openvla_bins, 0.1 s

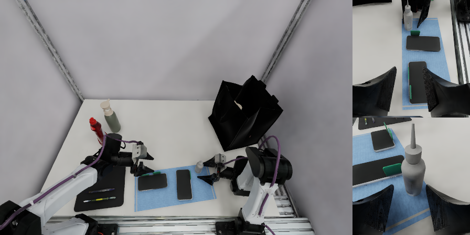R 123 265 829, -97 -16 19, 24 -74 63, 64. L -106 203 719, 93 14 35, 11 78 -62, 49. Camera 842, 2 -62 -79

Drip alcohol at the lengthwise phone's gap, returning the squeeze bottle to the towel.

126 129 129 128 129 128 190 128 128 128 128 128 128 147
